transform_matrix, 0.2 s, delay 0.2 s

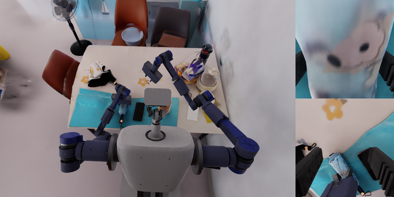R 594 51 261, 21 22 -95, -63 -71 -30, 46. L 461 257 41, 0 -1 -100, -9 -100 1, 62. Camera -138 28 1286, 48 2 -88, 4 -100 0
right matrix: 0.746 -0.634 0.205 0.594 -0.666 -0.712 0.222 0.051 0.005 -0.302 -0.953 0.261; gripper: 0.046
left matrix: 0.996 -0.088 -0.001 0.461 -0.088 -0.996 -0.008 0.257 0.000 0.008 -1.000 0.041; gripper: 0.062

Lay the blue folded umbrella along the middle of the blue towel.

right matrix: 0.746 -0.633 0.206 0.594 -0.666 -0.712 0.223 0.051 0.005 -0.304 -0.953 0.261; gripper: 0.047
left matrix: 0.996 -0.089 -0.001 0.460 -0.089 -0.996 -0.007 0.258 0.000 0.007 -1.000 0.036; gripper: 0.080
